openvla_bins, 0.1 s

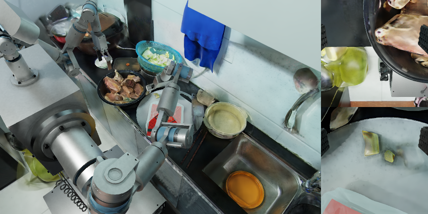R -17 -102 1269, -17 19 97, 94 -26 22, 93. L -327 -247 1283, -1 63 78, 66 59 -47, 92. Camera 979, 1 -64 -77

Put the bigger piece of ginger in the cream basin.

129 128 128 128 128 128 253 128 128 128 128 128 128 251
